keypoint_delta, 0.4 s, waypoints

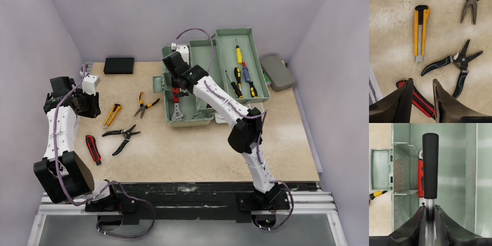R -17 758 628, -8 64 76, 100 1 10, 11. L -366 788 495, 16 77 61, 97 0 -26, 28. Camera 972, 0 88 48, 100 0 0

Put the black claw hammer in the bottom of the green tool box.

R500530504509502499487501498 L500500500505500499496500501
